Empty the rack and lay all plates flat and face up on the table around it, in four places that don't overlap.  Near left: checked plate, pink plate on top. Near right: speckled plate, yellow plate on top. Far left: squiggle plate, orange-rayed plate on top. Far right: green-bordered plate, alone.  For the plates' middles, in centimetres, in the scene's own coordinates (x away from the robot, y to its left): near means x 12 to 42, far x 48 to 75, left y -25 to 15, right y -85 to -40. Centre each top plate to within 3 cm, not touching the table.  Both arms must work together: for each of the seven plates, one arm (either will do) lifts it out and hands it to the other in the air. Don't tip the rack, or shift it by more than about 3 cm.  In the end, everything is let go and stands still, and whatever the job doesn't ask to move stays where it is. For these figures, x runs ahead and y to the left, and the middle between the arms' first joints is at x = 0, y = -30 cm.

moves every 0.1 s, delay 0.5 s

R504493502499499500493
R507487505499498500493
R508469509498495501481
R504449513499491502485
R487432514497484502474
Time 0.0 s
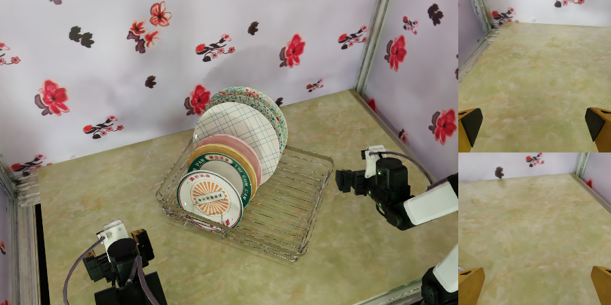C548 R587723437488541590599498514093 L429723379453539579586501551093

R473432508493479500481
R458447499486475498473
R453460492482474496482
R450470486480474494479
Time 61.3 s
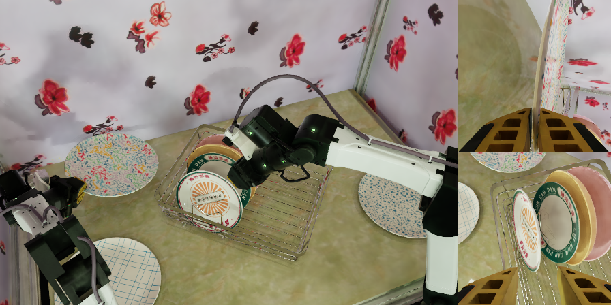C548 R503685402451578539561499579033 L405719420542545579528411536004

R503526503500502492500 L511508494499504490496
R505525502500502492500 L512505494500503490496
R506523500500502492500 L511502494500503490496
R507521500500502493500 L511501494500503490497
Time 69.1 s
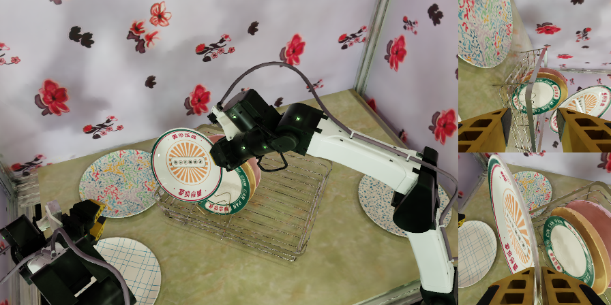C548 R490678408442572539570518569004 L426705391550521584513402516041

R476483504486503520497 L506479492504498500500
R478486504487502518497 L506480493504498500500
R481487503488502516497 L507481494503497500500
R483486503490502514497 L508483494503497500500
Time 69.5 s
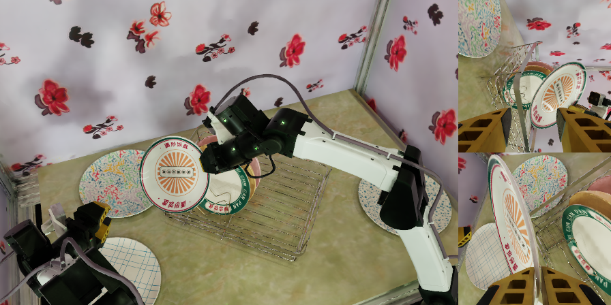C548 R483687408436572526570541558004 L431700386549516586511401512041

R485487504491502513497 L508482496503497501500
R487485504493501512497 L507483499503497501500
R488482504495501512497 L507485499503497501500
R490480504497501511497 L507487501502498501500
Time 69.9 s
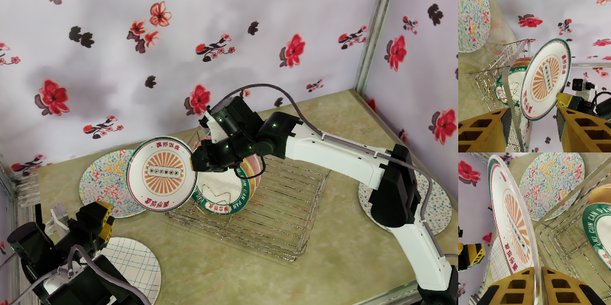C548 R477690409428567518566559546004 L434696384549512586510401508041

R492479503498501510497 L506489504502497502500
R493480503498500509497 L505490507501497502500
R494481504498500509497 L505492508501497502500
R494482504499500508497 L502493507500496501500
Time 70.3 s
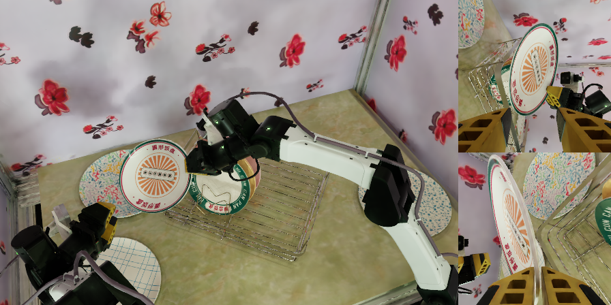C548 R473693410424564512563568537004 L436694382549509587509401505041

R495480504501500508497 L499493506500495501500
R496478503502500508497 L496494505500494501500
R496477503502500508497 L496495504500494501500
R497478502502500507497 L496496504500494502500
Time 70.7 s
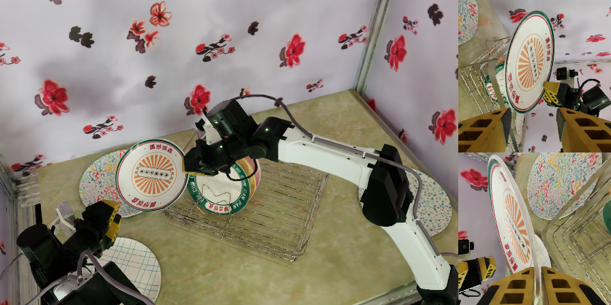C548 R472693410423562510562571535004 L438693383551508586509401504041

R498479502502500506497 L496497504499494501500
R499481502502500506497 L497497503499494501500
R500483501501500505497 L497497502499496501500
R501485501501500504497 L498498501
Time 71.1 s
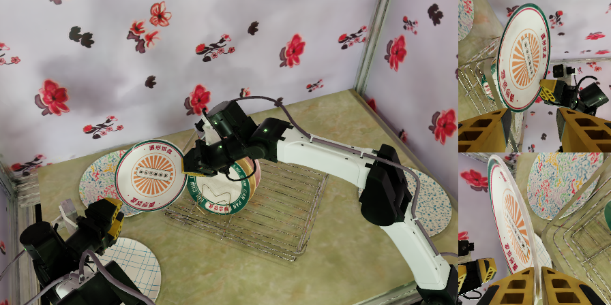C548 R471694410422562510561572533004 L439692384552507585509400503041

R502487499
R502489498
R502490498
R502490498
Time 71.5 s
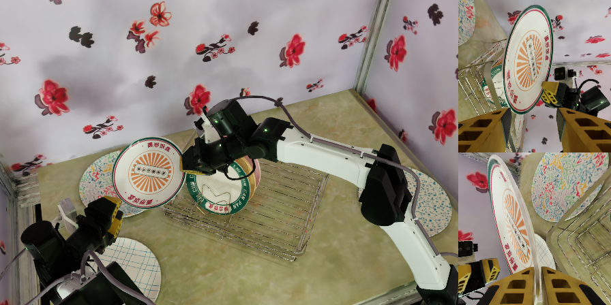C548 R470692411420559510559574533004 L439691384548508587510401504041

R502490498
R502492498
R501496499 L500498500
L500497501
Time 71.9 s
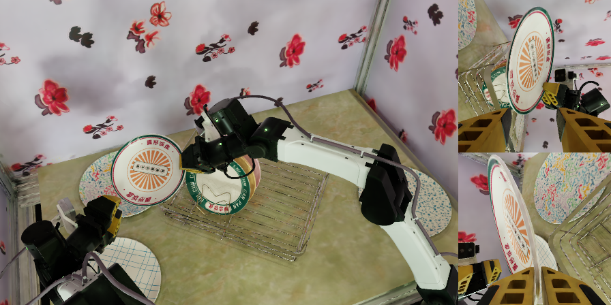C548 R470692411419558510558575533004 L438691385547509588510401504041

R499504500 L500497501
R499505500 L500497501
R499504500 L500497501
R499504500 L500497501
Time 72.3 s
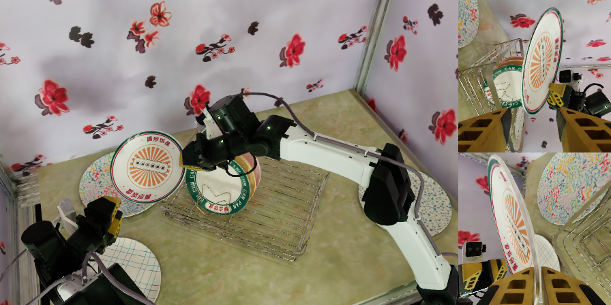C548 R470688411418556511556575534004 L439692385547509588509401506041

R499504500 L500497501
R499505500 L500498500
R499504500
R499504500
R500504500
R500504500 L502501504501498500500
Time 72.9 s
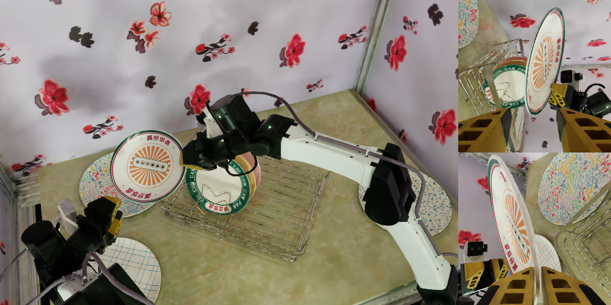C548 R470688411418556511556575534004 L439691385547509588510401505041

R499504500 L504504507501497501500
R500504500 L506507512501495501500
R500504500 L506513514500492500500
R500503500 L505517516499492499500
R500503500 L504519517498492498500
R500503500 L501518519498492497500
R500503500 L500519519497493497500
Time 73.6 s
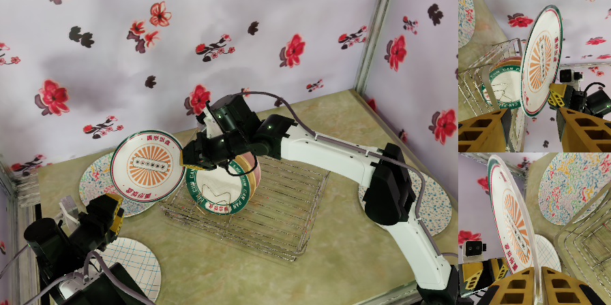C548 R470688411418556511556575534004 L440690386547509588512401503041

R499503498 L501519518497494496500
R498503496 L500517516497495496500
R497502495 L497513512498496497500
R498502496 L493510508499496498500
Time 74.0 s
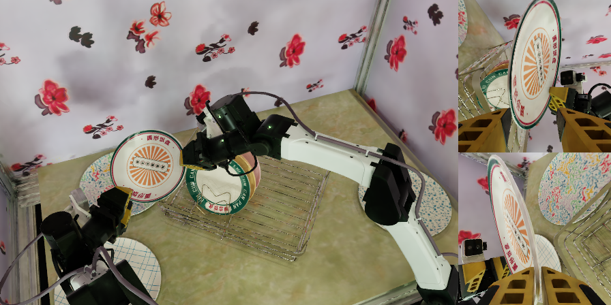C548 R470688411418556511556575534004 L444690391545508589515401501041

R498503497 L492508507499496498489
R499502499 L493507506499496498489
R500503501 L493507506499496498475
R500502501 L494508506499497498481
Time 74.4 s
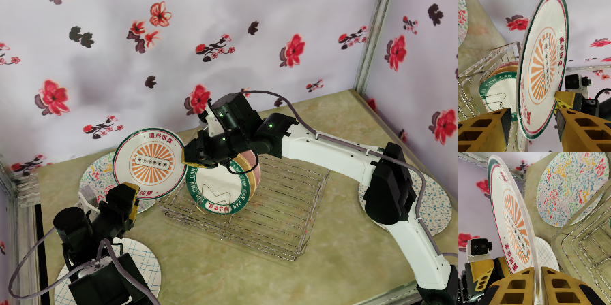C548 R471688413418556512557575533004 L447693395544509590513401503041

R500502501 L496507505499497498486
R501503501 L498501504501498500495
R501503501 L499499502501499500491
R501503501 L499500501500500500494
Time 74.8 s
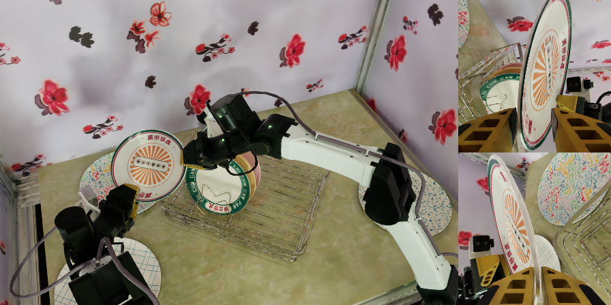C548 R471688411418556511556576534004 L446693396543509590513401503026

R501503501
R501503501
R501503501
R501503501
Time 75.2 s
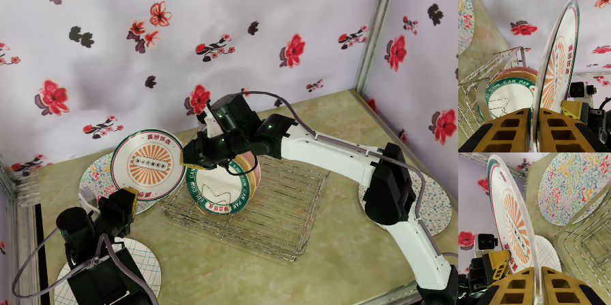C548 R470688412418556511556576534004 L445695397540509591512401505005

R501504501500500499540 L500499501
R500505501500500499540 L500498500
R501506501500500499535 L500495500
R501508501500500499510 L500493500
R507503500500500499505 L501492499
R514499499 L501492498
R525489498 L502492498
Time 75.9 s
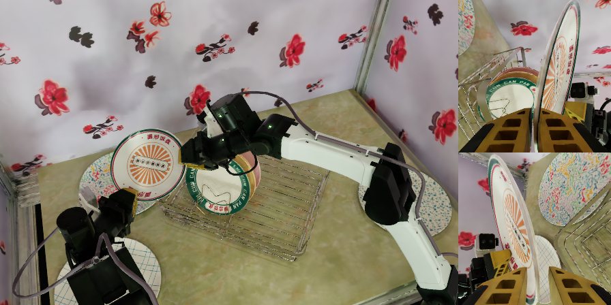C548 R470688412418556511556576534030 L445696397540509591512401505004

R534472496 L502491497
R543456496503500502500 L497491502500500501497
R549453497504502502500 L491491507499499502497
R551462496503502499495 L481496517495499502497
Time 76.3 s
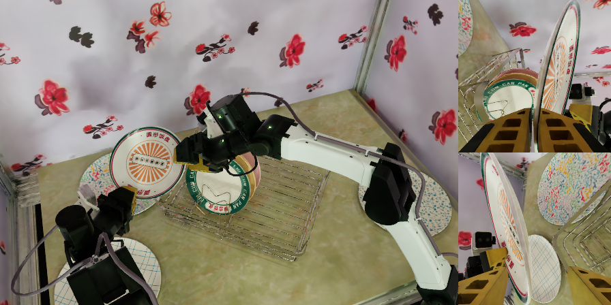C548 R471690411419557510557575533052 L445695398540509591512401504004

R552476492502503496495 L474506524491499502497
R540486493501502496500 L478514518490500501497
R538492493501502495500 L478522516487499501497
R538493495501503494500 L476524516485499501497
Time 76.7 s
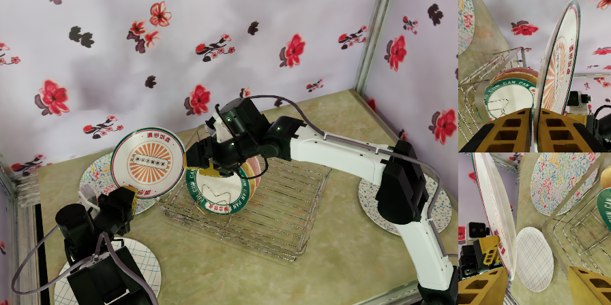C548 R480687410419558510558575532052 L444693399541510591511401506004

R541494495501503494500 L471522520486499502497
R545491494502504494495 L468524519484499503497
R548490494502505494495 L468529517481499503497
R543491495503505494500 L474529511482500502497
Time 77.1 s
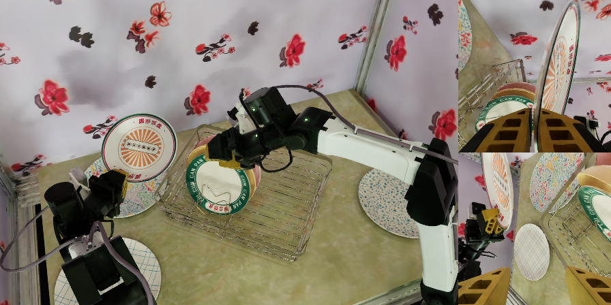C548 R490682408421560511560573532048 L438692408540514590514401509004

R544494495503505493500 L476535508480501503497
R547497495503506492500 L478540505478501503497
R543500495502506493500 L482537503481502502497
R545499495502506493500 L486540497481502502497
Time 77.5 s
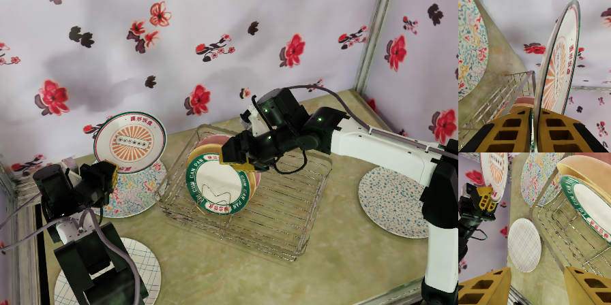C548 R498683406424564511564571530044 L430695417539525589516403520004

R544498495502506493500 L490540493481503501497
R543500495502505493500 L491536493483503501497
R540500495503505493500 L494532491486503501497
R536500495503505493500 L499528488489503499497
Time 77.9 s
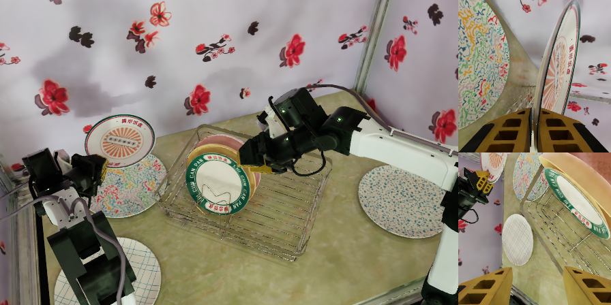C548 R510682403428568513568567529043 L420703426536542584522409536004

R532501496502504494500 L501524488491503499497
R529500497502504494500 L501519490493503498497
R527501498502504495500 L501515492495503499497
R524500498502504495500 L501511492496503498497
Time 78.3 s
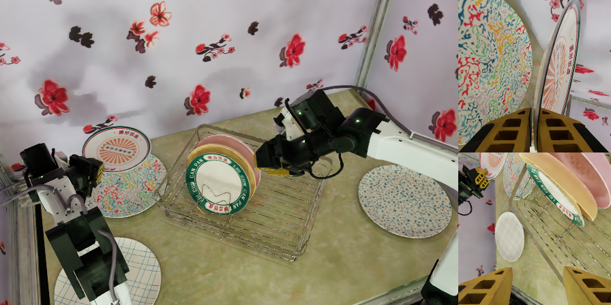C548 R517682401430570515571565527043 L416711428534553577525415547004

R524500498502504496500 L502511492497503498497
R524499498502504496500 L503512492498503497497
R525500497502504496500 L503513492498502497497
R523499498502503496500 L503513492498502497497
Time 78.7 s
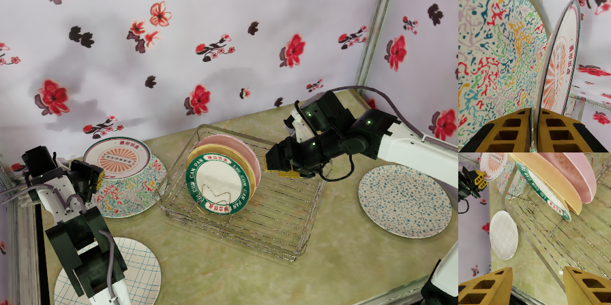C548 R522682400433572517574562526043 L415717427534559573527419553004

R520499498502503496500 L503513492498502497497
R518499499502503496500 L503512492498502497497
R516499499502503497500 L504512492498502497497
R516498499502503497500 L504512492498502497497
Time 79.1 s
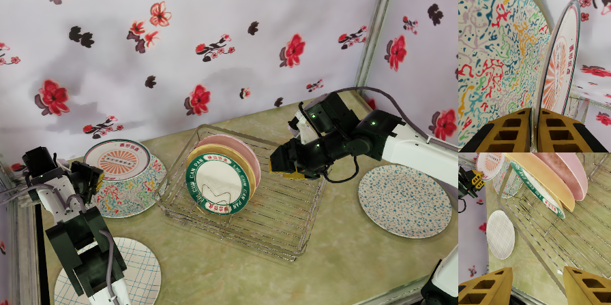C548 R525683400434573517575561525043 L415718427534560572528420554004

R515498499502503497500 L503511492498502497497
R513498500502502498500 L502507494499502497497
R509500500 L502503496
R505502500 L503501497
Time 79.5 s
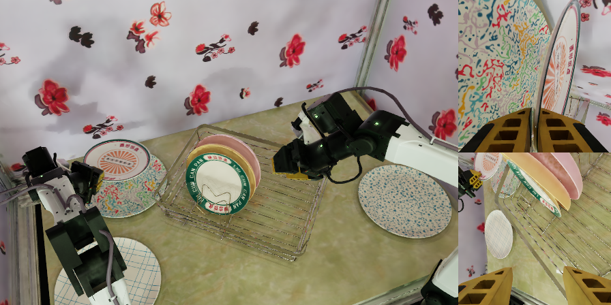C548 R527683399435574518576560525043 L415719427534560572528420554004

R501502500 L504500498
L504499499
L503500499
L502500499
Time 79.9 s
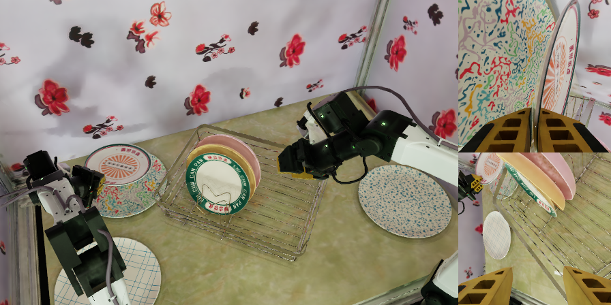C548 R530682399436574520577559525043 L415721426534561571528421555004

hold
hold
hold
hold
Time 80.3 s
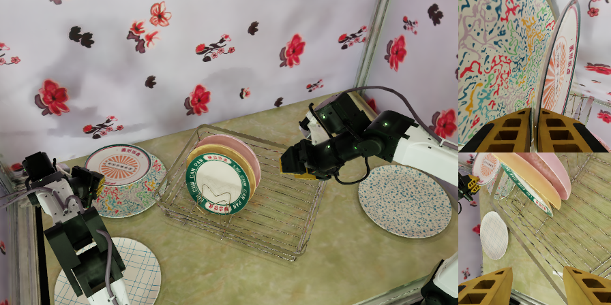C548 R531682399438575521578558524043 L415721425536560571527420554004

L499498501
L499498501
L499498501
L499498501
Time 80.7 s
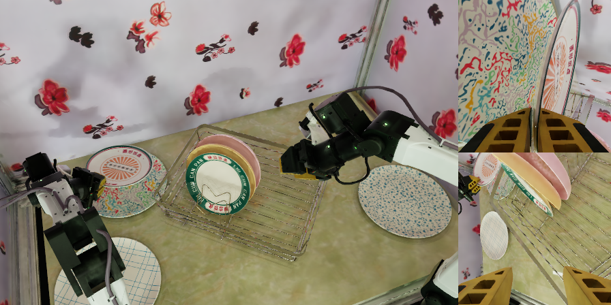C548 R531682399438575521578558524043 L416722425537561570526421555004

L499498501
L500498501
L499498501
L499498501
L499498501
L500504501
L500510501500501501497
L500518501500502501497
L500525502499503501497
L500527502500504501497
L500525503501504502497
L499516504502504502497
L499509505503503503497
L498502506504502503497
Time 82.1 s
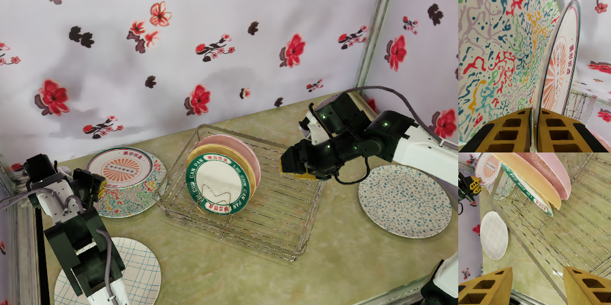C548 R531682399438575521578558524043 L416725425538561569526421556004

L498502504503502502497
L499502504503501502514
L499502504503501502513
L498501503502501502510
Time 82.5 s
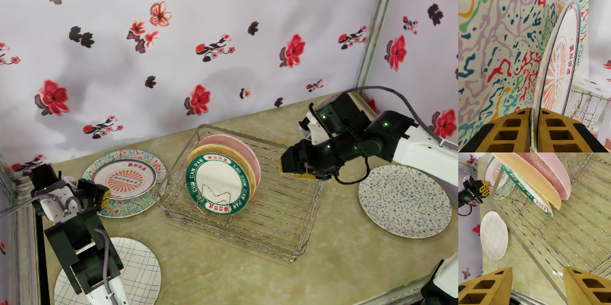C548 R531682399438575521578558524043 L416734424541563566527423557004

L499502502
L499503502
L499502502
L499502501
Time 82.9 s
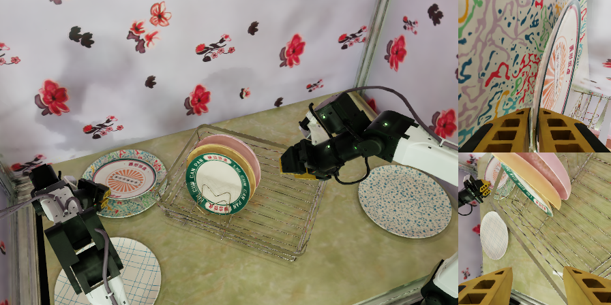C548 R531682399438575521578558524043 L416734424541562567528422556010

hold
L497495496
L494491491
L491486484
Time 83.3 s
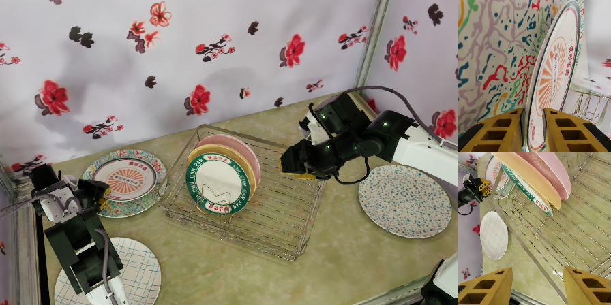C548 R531683399438575521578558524043 L416734425541562567529421555016

L489481478
L491475475
L495469474
L502460476
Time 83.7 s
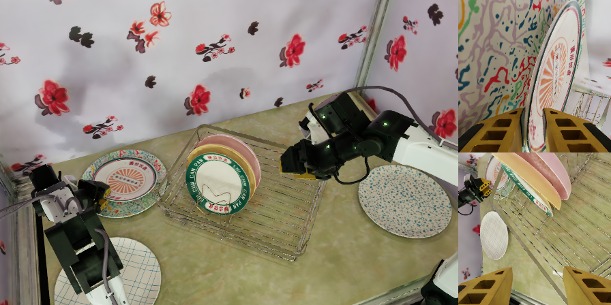C548 R531682399438575521578558524043 L416734425541562567530421554016

L506454478
L518448481497500499500
L529445483496499499500
L545444486494498499506
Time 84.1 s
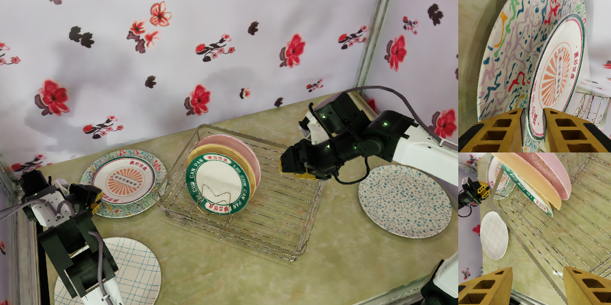C548 R531682399438575521578558524043 L410734421539562568530421554016

L558446490492497498506
L569452494490496498507
L571459495489495498500
L559468491489493499505
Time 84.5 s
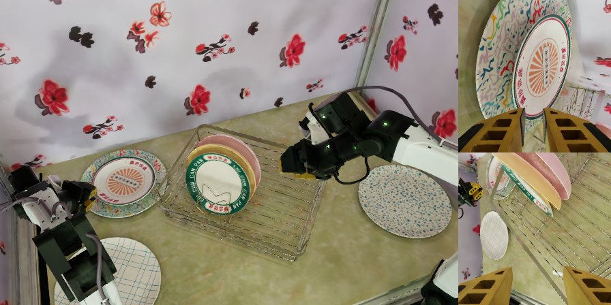C548 R531682399438575521578558524043 L410724418539561569531421552016

L547474490490491500500
L539478489491490500500
L525485489492490501500
L526483491494491501500
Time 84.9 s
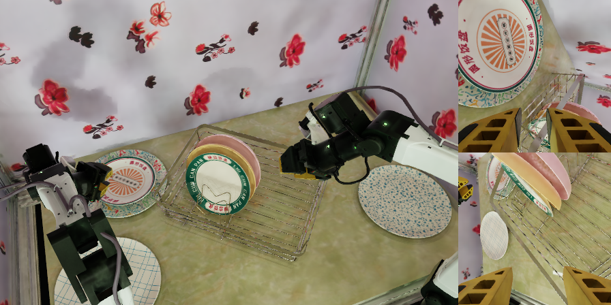C548 R531682399438575521578558524043 L426707419540561568533421551023

L529481491495491502500
L537478491495491502500
L529479492497492503500
L528478493498492503500
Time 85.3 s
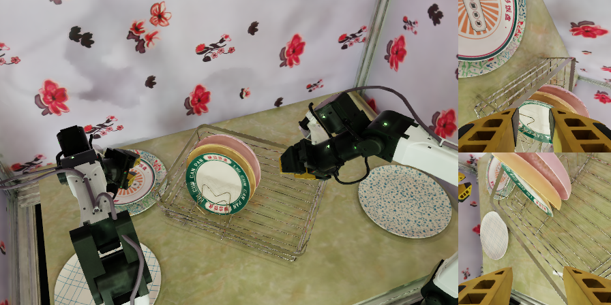C548 R531682399438575521578558524043 L443700419540564565532423556027

L526480492498491503500
L533479492498490503500
L527481492499492503500
L527479492500491503500
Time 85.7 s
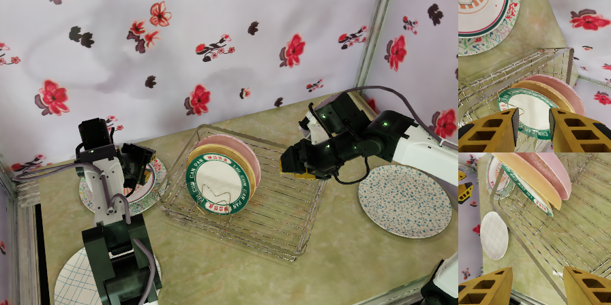C548 R531682399437575521578558524043 L453696419539567564530425559027

L525480493500490503500
L531480493500489503500
L525483493500491503500
L524483494501490503500
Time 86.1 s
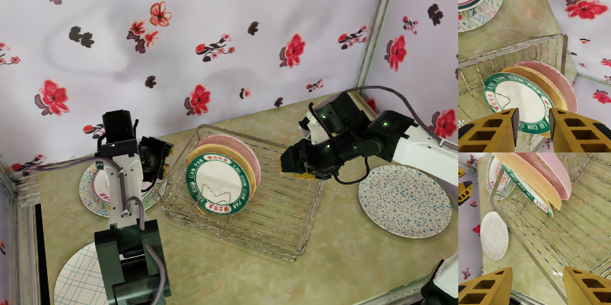C548 R531682399437575521578558524043 L466691420538568563530426561027

L519484495501489503500
L520483496502489503500
L517482495503491503500
L511483498504491503500
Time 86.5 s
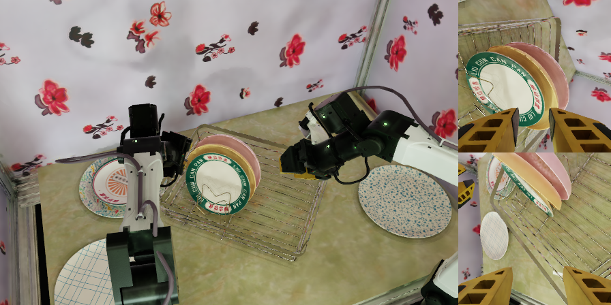C548 R531682399437575521578558524043 L476688420536568564529427562027

L505484500504491503500
L505485501504491502500
L505486501504492502500
L504487502504493502500
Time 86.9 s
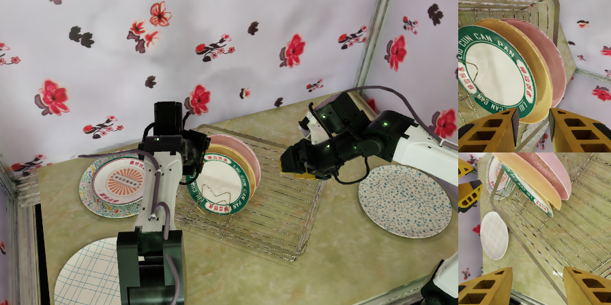C548 R531682399437575521578558524043 L486688420534570563528428564027

L501487501503493502500
L499490503503493502500
L498492505503493503500
L498494507503494503500
